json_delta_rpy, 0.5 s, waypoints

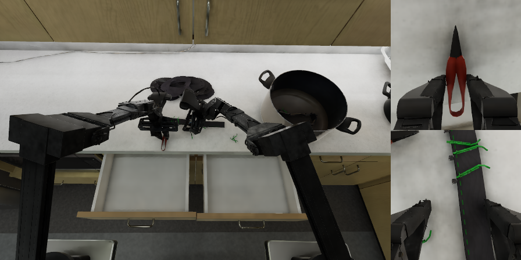R 520 29 19, 10 58 -81, 97 -22 -4, 52. L 448 119 29, -2 -14 -99, -8 -99 14, 20. Camera 97 -4 766, 46 -1 -89, 1 -100 1

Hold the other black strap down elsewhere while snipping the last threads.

{"right": {"position": {"x": 12.9, "y": 2.9, "z": 13.9}, "rotation": {"roll": 1.1, "pitch": -1.4, "yaw": -1.1}}, "left": {"rotation": {"roll": 0.0, "pitch": 0.1, "yaw": -0.1}, "grip": 0.23}}
